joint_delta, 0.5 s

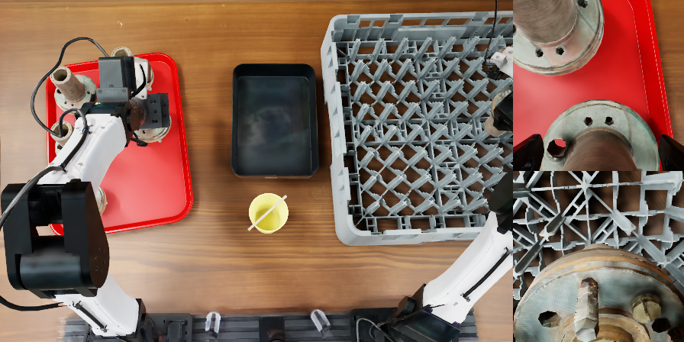R joints -30 129 127 -84 1 -73, 390 -473 163, 6 -2 -100, 68 -73 6, 93. L joints 2 107 67 -20 0 0, 448 252 80, 51 0 -86, 0 -100 0, 76. Camera 42 30 909, 30 -1 -95, -3 -100 0

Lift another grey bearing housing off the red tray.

R500506408567498506459 L502501481504500502501
